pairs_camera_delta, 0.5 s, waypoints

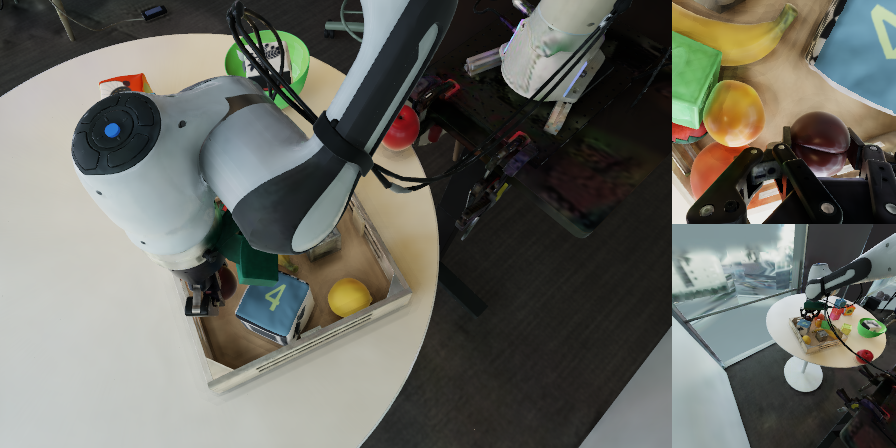R -168 85 630, -2 44 90, 3 90 -44, 52. Camera 648, 0 -45 -89

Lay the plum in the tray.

position x=-1 y=+14 z=+9 rotation rx=-1.0 ry=+1.0 rz=+0.0 grip=-40
